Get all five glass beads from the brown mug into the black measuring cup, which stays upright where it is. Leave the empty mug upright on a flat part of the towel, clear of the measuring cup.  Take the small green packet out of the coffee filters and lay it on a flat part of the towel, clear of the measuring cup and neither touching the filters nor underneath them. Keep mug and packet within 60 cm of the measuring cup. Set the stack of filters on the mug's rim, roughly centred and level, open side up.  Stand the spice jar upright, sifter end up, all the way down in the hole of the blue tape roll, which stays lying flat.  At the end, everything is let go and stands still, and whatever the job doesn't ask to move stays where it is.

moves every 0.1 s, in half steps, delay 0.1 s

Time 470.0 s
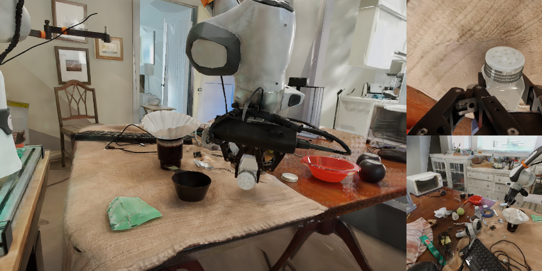C512 R529548378505594534407493535043e437411363

R510424541496552551490
R513448541496556556490
R515468537496556556490
R521478536495558559490
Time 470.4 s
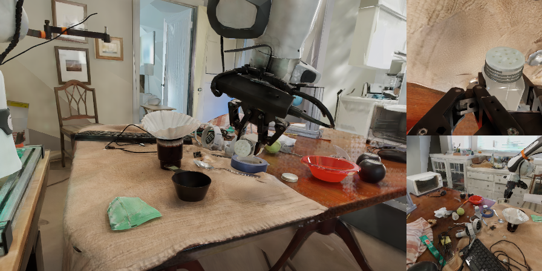C512 R529534385490592537423469556043e435409366

R525488534495558559490
R528492535495558559490
R531496537495558559490
R532494542498558559490
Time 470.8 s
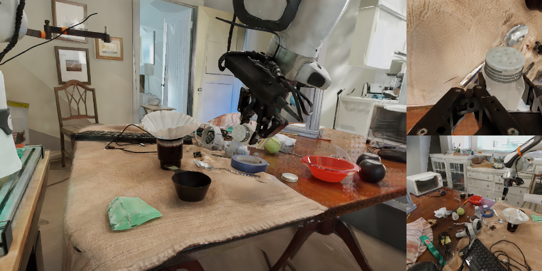C512 R529529391474587543453450573043e440413367

R534494545498558559490
R532496546498558559490
R532498546496558560490
R529500545496558560490
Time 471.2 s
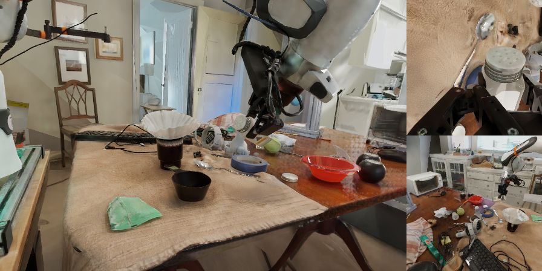C512 R530526397464576554491440579043e446421366

R528504544496558560490
R527506545496558560490
R524508544497558562490
R521508543497558562490
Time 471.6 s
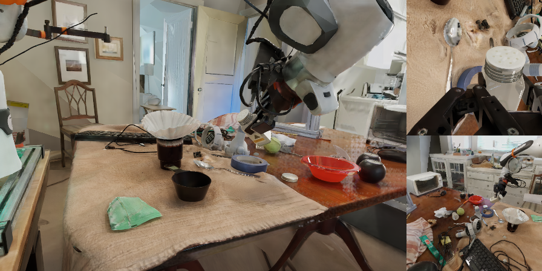C512 R532524405461564566531441575043e451427365

R521508543498558564490
R520508542498558564490
R517510541499558566490
R514514543499558566490
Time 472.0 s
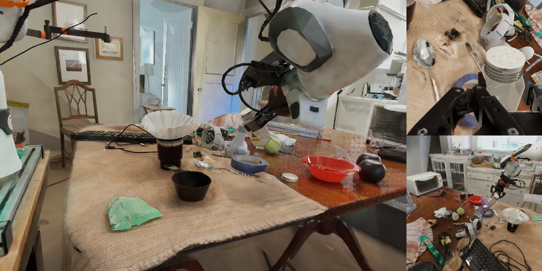C512 R535523412465552578566454560043e453430365

R509518543499558566490
R508524544499558566490
R508530544498558564490
R506534545497560565490
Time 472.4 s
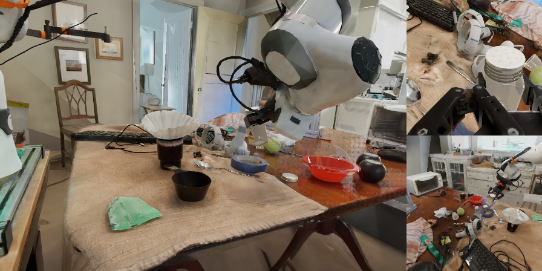C512 R538524418475539588590476537043e453432365

R502550538496546551490
R494562529494532541490
R491550520493520527490
R494536513492512518490
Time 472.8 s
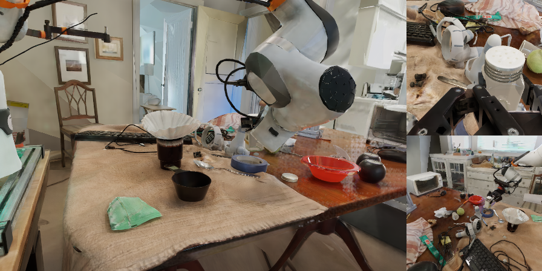C512 R539529422486534593598495517043e453432365

R496524509494508513490
R501518509493506511490
R501516509494506510490
R498516508494506510490
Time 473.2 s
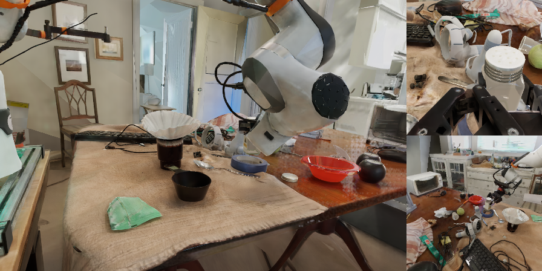C512 R538531423487534593599498514043e454432365

R498514508495504508490
R497510507497502507490
R498506504
hold
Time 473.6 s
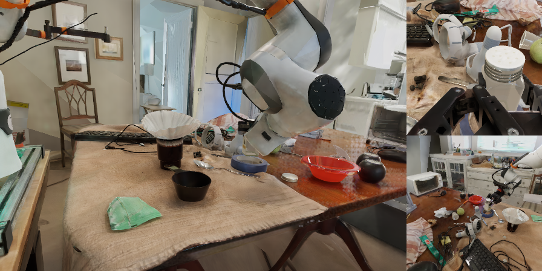C512 R538533424487535593599502513043e454432366

hold
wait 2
R501516497
R501532497499498498490
R501546497
